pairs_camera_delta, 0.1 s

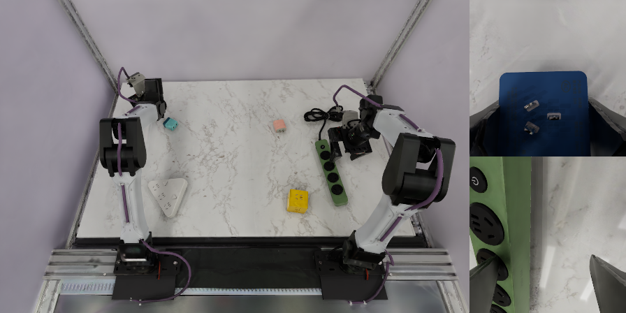R 382 1 916, -16 32 93, 97 -10 20, 79. L -362 -200 1066, -57 -27 77, 73 -60 33, 61. Camera 855, -3 -50 -87

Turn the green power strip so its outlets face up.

R: position x=+8 y=-7 z=+9 rotation rx=+1.7 ry=+1.3 rz=+0.4 grip=+1 | L: position x=+0 y=+0 z=+0 grip=-40
